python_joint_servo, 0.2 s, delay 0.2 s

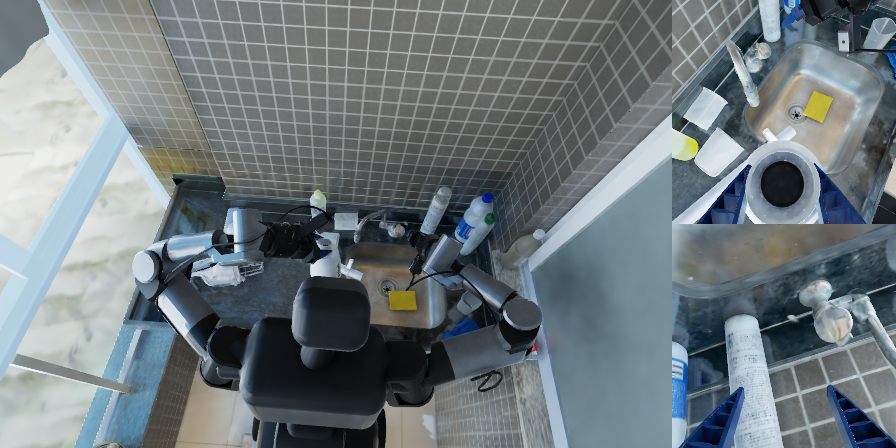R joints -83 -95 83 -118 123 -45 -8, 498 -312 357, 66 2 -75, 22 95 21, 61. L joints -84 71 -30 -129 -81 -72 -118, 331 13 540, 38 -61 -69, -85 -53 0, 42. Camera -152 -47 1468, 52 3 -86, 8 -100 1
right.servo_j([-1.447, -1.660, 1.449, -2.066, 2.145, -0.790, -0.138])
right.gripper.move(0.061)
left.servo_j([-1.471, 1.243, -0.527, -2.256, -1.420, -1.250, -2.059])
left.gripper.move(0.042)

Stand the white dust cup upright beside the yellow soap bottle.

right.gripper.move(0.062)
left.servo_j([-1.445, 1.261, -0.603, -2.121, -1.467, -1.194, -2.007])
left.gripper.move(0.030)
